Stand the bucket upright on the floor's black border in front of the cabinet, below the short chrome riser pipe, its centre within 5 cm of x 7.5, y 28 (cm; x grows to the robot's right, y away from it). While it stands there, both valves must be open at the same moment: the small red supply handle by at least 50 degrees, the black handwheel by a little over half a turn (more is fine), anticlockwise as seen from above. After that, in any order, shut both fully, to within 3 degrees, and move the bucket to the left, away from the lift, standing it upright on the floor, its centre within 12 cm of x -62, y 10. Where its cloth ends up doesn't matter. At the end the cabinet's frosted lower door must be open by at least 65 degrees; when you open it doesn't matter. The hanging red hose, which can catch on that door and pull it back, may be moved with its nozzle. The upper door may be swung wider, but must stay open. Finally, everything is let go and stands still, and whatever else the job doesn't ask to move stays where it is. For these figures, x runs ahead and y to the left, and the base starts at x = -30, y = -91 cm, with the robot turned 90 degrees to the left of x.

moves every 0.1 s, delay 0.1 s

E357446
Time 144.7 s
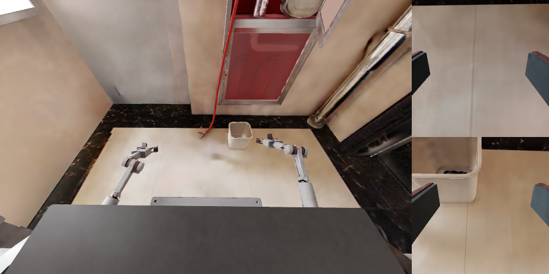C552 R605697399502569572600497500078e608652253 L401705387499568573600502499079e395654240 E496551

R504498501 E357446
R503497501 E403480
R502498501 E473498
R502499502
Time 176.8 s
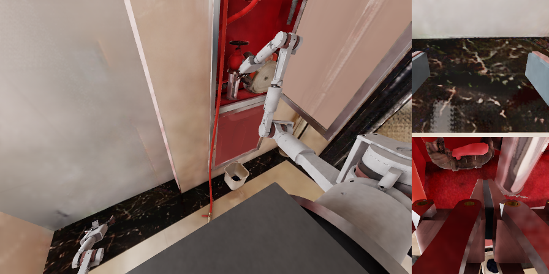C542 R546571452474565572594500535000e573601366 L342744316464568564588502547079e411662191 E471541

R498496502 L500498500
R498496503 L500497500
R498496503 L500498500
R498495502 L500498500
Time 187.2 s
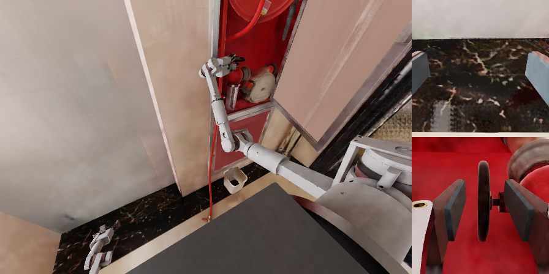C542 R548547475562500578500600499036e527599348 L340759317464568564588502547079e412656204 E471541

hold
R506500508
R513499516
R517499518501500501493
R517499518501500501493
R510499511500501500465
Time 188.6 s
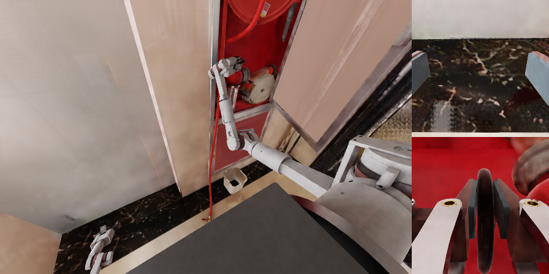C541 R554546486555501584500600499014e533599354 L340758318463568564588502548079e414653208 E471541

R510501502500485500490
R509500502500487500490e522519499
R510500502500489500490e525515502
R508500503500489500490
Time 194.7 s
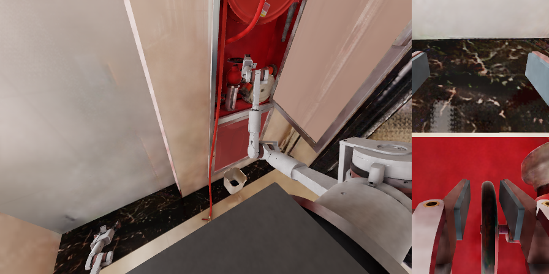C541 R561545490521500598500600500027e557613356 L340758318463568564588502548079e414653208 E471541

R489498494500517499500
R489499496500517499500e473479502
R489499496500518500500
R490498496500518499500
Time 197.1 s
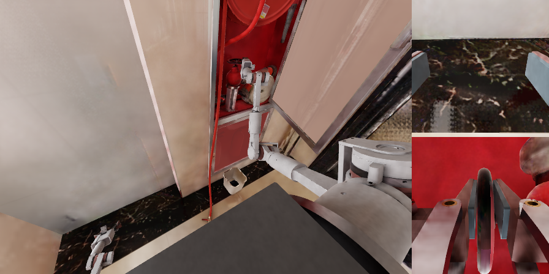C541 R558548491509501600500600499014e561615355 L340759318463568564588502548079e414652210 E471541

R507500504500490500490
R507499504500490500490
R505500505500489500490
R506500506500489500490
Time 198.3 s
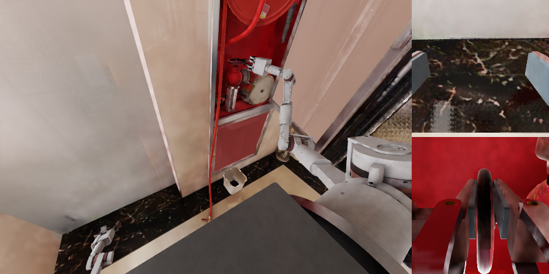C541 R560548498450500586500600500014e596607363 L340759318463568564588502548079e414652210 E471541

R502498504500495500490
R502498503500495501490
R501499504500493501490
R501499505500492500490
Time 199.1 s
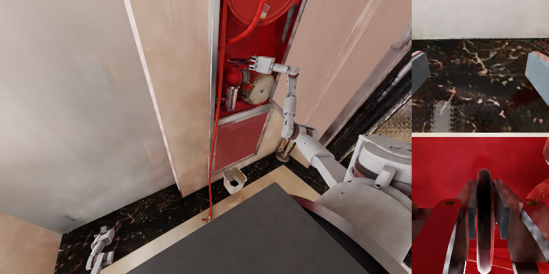C541 R560548500433501574501600500014e598595369 L340759318463568564588502548079e414652210 E471541

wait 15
R501499501500500501516
R501499501500500501516
R502499501500500500513
hold
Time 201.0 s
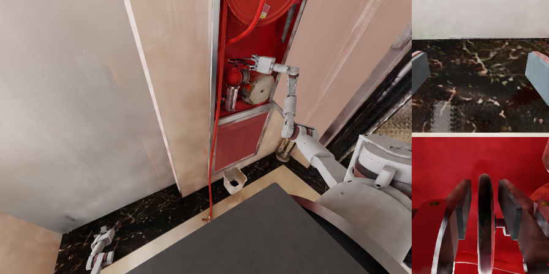C541 R561547501434500575500600500027e598596369 L340759318463568564588502548079e414652210 E471541

hold
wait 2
R501500496500508500500
R502500493500515501500
R500500490500516500500
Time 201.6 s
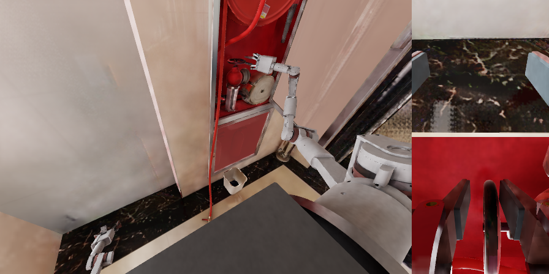C541 R563546500443499582498600500027e597600366 L340759318463568564588502548079e414652210 E471541

R499503490500516499500
R498502490500517498500
R497500490500517499500
R496499490501517499500
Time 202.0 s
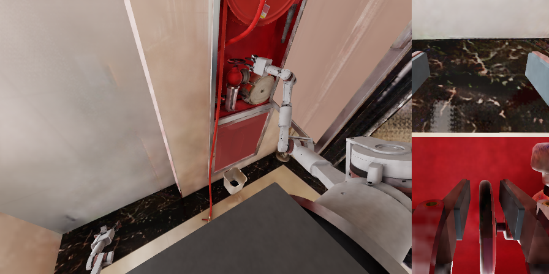C541 R563547497464500593499600499027e594610361 L340759318463568564588502548079e414652210 E471541

R495500491500516499500
R494500492500516500500
R495499491501517500500
R493500491500517500500
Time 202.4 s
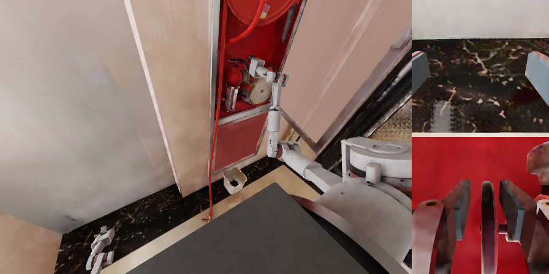C541 R563547493493500600499600500027e578615358 L340759318463568564588502548079e414652210 E471541

R491500492500516500500
R491498493500516499500
R491499493500517500500
R490499494500517500500
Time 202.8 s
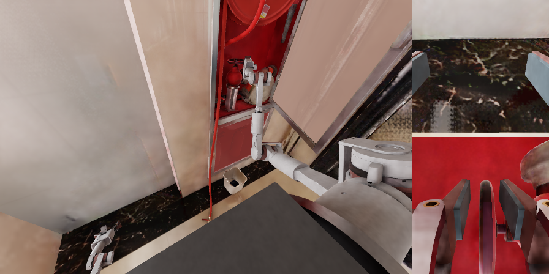C541 R561547490516499599500600501027e561615356 L340759318463568564588502548079e414652210 E471541

R490499494500516500500
R489498495500516500500
R489498495499517499500
R492498498499509499472
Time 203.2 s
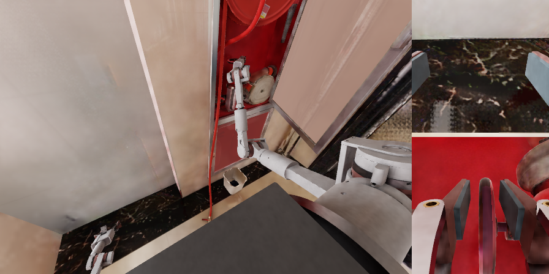C541 R558547487542500591499600501027e545610354 L340759318463568564588502548079e414652210 E471541

R496498500500501499472
R501500500500500500483
R500499500500500500487
R500499500500500500487
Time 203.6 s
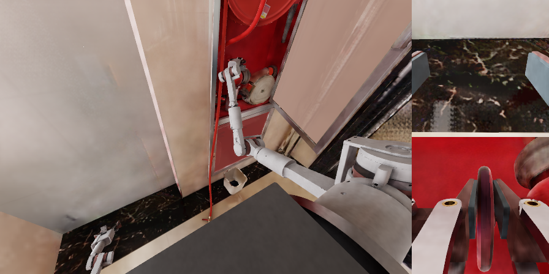C541 R555548487545500589500600500014e542608354 L340759318463568564588502548079e414652210 E471541

R501500500500500500487
R503500502500494500490
R505499503500488500490
R507500502500489500490
R507500503500490500490
R506500504500489501490e527510503
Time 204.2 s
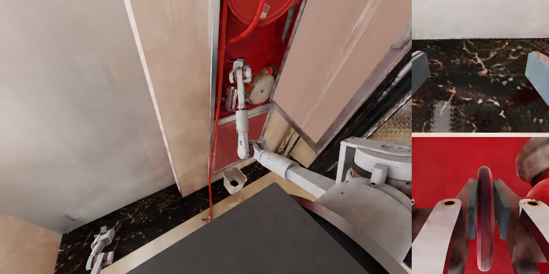C541 R556548488531501595500600499014e547611354 L340759318463568564588502548079e414652210 E471541

R507499503501490500490e529509504
R507499503501491500490
R506500504500490500490
R506499504500490500490
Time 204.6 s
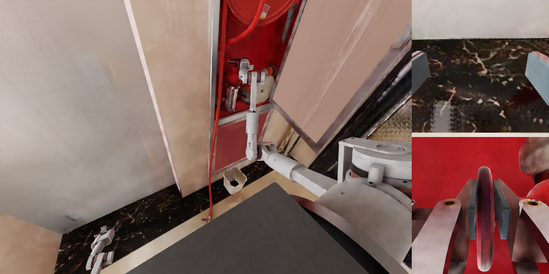C541 R557548490514500599500600500014e558615355 L340759318463568564588502548079e414652210 E471541

R506499504500490500490
R505499504500490501490
R506500504500490500490
R505500505500489500490
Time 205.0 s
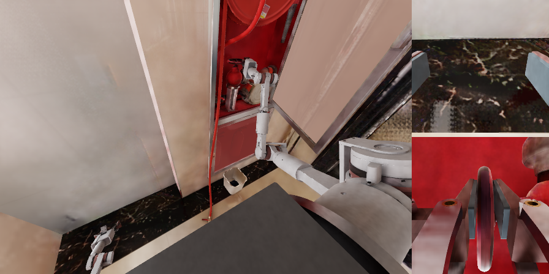C541 R558548491498500600500600500014e570616357 L340759318463568564588502548079e414652210 E471541

R506499505500489500490
R506499505500489500490
R505500506500489501490
R505500507500488501490
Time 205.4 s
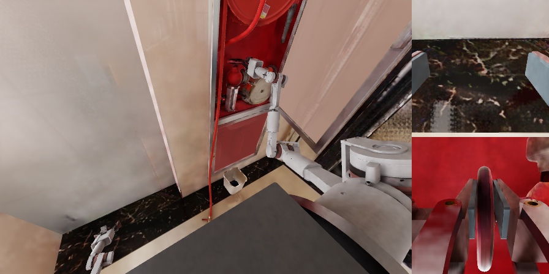C541 R559548493480500598500600500014e583615359 L340759318463568564588502548079e414652210 E471541

R505499507500486500490
R504499508500485500490
R504499509500484501490
R504499509500485501490
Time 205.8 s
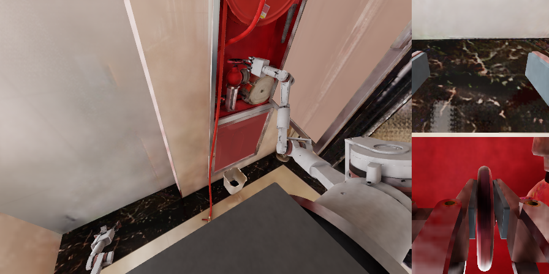C541 R560548496458500591500600500014e594610361 L340759318463568564588502548079e414652210 E471541

R503498507500488500490
R503499506499491500490
R503499504500496501490
R502498504500496501490
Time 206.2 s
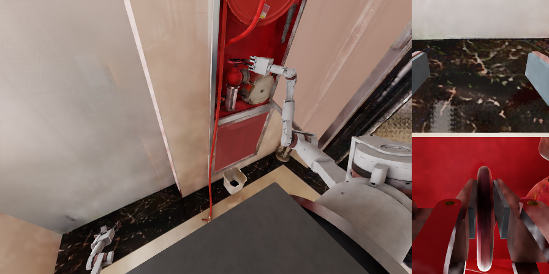C541 R560548498443500582500600500014e598603365 L340759318463568564588502548079e414652210 E471541

R501499505499492500490
R501498505500492501490
R502496505500493501490
R502499504499496500490
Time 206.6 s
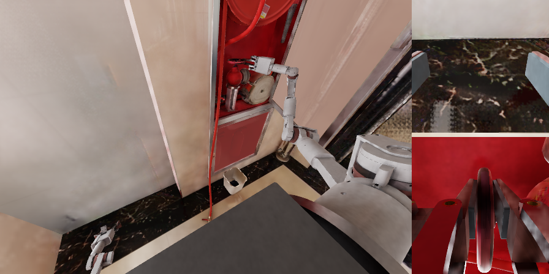C541 R560548500434500575500600500014e598597368 L340759318463568564588502548079e414652210 E471541

R502498502
R502499501
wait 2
R502499497500509501490
R503499493500517501490
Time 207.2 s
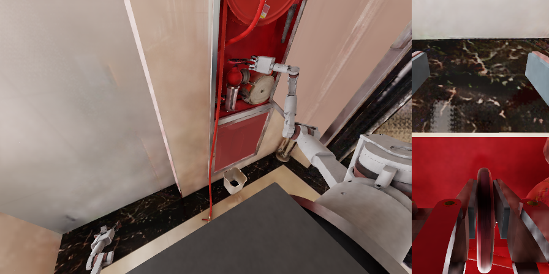C541 R560548500434501575501600499014e599596368 L340759318463568564588502548079e414652210 E471541

R500501489500517501490
R499503490500516501490
R498502490500517500490
R497502490500517500490
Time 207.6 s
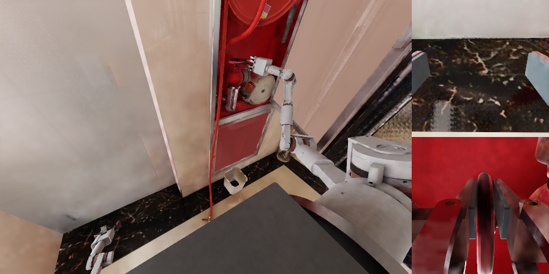C541 R562548498457500590500600500014e596609362 L340759318463568564588502548079e414652210 E471541

R497501491500515500490
R496500492500513500490
R496499493500512500490
R495499494500511500490
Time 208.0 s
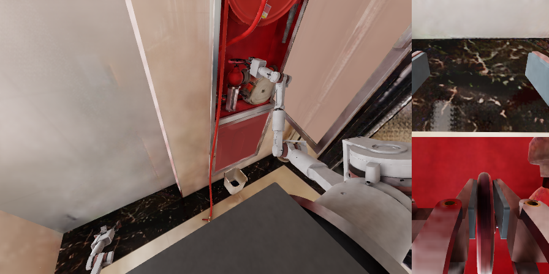C541 R562548494482500598500600500014e587615359 L340759318463568564588502548079e414652210 E471541

R495498494500509500490
R495499495500508500490
R495499495500509500490
R496499495500509500490
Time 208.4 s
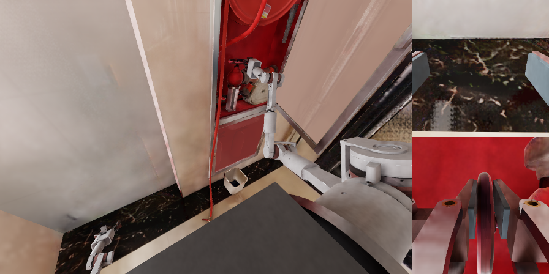C541 R562548493495500600500600500014e577616358 L340759318463568564588502548079e414652210 E471541

R496499496501508500490
R495499496501508500490
R495499496500508500490
R495498496500508500490
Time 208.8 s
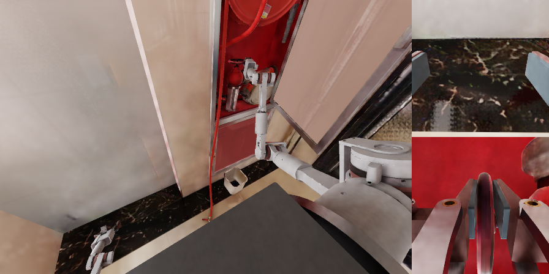C541 R561548491509500600500600500014e567616356 L340759318463568564588502548079e414652210 E471541

R495498496500508500490
R494499496500508500490
R494499496500508500490
R494499497500508500490
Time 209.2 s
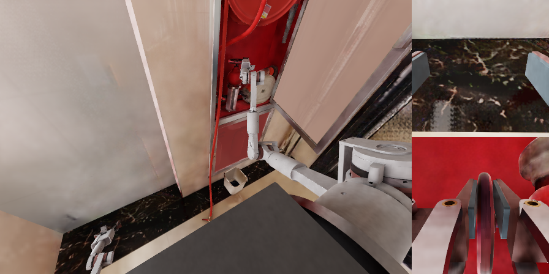C541 R560548489522500598500600500014e557615355 L340759318463568564588502548079e414652210 E471541

R494498497500508500490
R493499497500508500490
R494499497500509500490
R493498497500510500490
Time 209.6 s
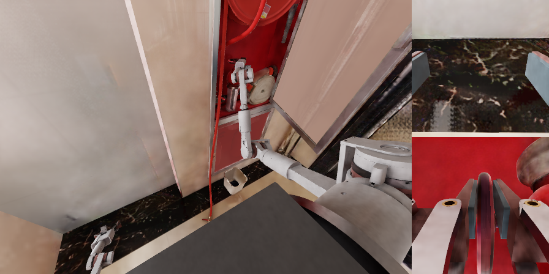C541 R558548488535500594500600500014e549611355 L340759318463568564588502548079e414652210 E471541

R492498497500511500490
R492499497500511500490
R493499498500508500490
R494499499500507500490
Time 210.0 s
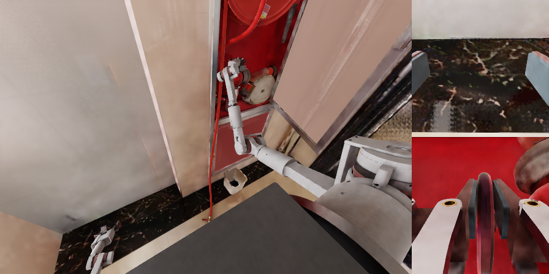C541 R556548487550500587500600500014e542605356 L340759318463568564588502548079e414652210 E471541

R494499499500508500490
R493498499500508500490
R494498499500508500490
R496499500500504500490
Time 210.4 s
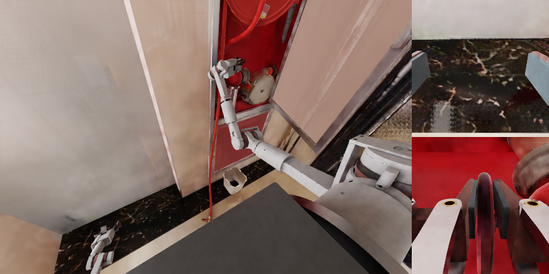C541 R554548486560500580500600500014e538599357 L340759318463568564588502548079e414652210 E471541

R497499501
hold
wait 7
R500499500500500500516
R501499500500500500516
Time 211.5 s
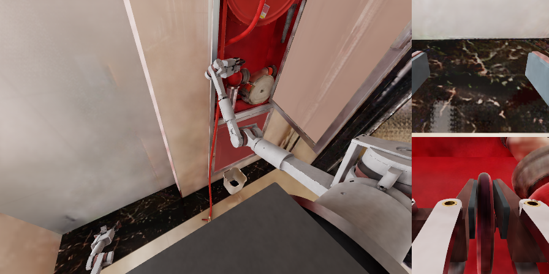C541 R554548486562500578500600500014e537596358 L340759318463568564588502548079e414652210 E471541

R500499500500500499514
hold
hold
hold
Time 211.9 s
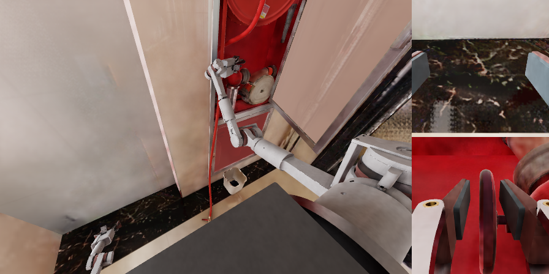C541 R553547486562500579500600500028e537597358 L340759318463568564588502548079e414652210 E471541

hold
R503500501500493500500
R506500502500485500500
R509502502500483500500
R510504502500483500500
R511502503500484501500
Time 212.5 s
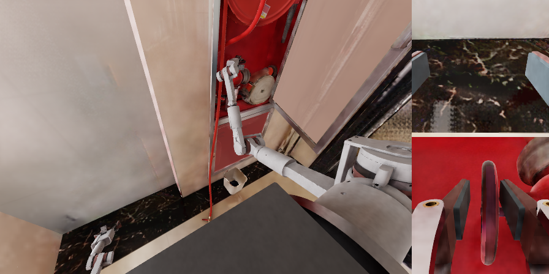C541 R554547487539500592501600500028e544608355 L340759318463568564588502548079e414652210 E471541

R511501505500484501500
R510501505500484500500
R510501505500484500500
R509500507500484500500
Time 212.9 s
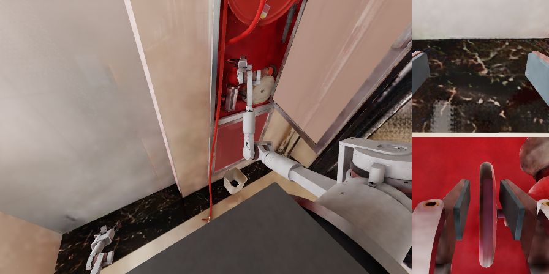C541 R556547489518500598500600500028e555614354 L340759318463568564588502548079e414652210 E471541

R509500507500484500500
R508500507500483501500
R509500508500484500500
R508500509500484500500
